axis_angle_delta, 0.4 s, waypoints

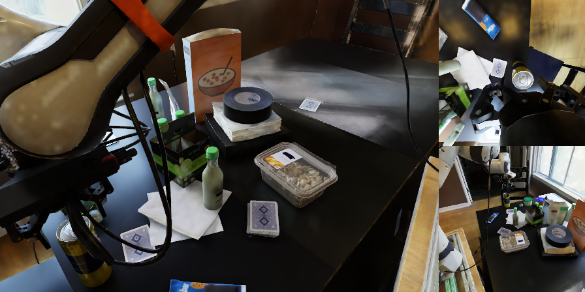R 581 404 141, -3 -2 -100, 23 97 -3, 88. Camera 201 498 531, 49 -64 -59, -80 -59 -2

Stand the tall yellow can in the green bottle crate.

position: 0.1 0.3 -1.6; rotation: 0.61 -0.79 0.00 1.5
